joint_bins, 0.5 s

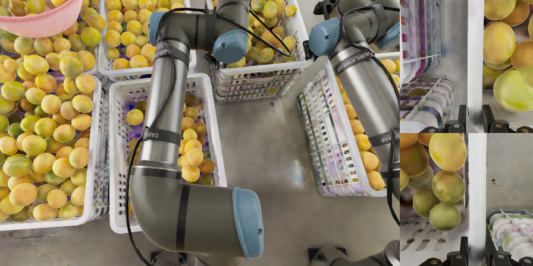R joints -74 -126 -52 -92 91 10, 751 -233 269, 2 1 -100, 10 -99 0, 21. L joints -96 -124 -53 -93 91 -12, 714 101 281, 2 0 -100, 11 -99 1, 21. Camera 256 190 958, 29 -1 -96, -2 -100 1

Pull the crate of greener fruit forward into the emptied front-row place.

128 136 117 131 128 128 61 127 134 119 131 128 126 61
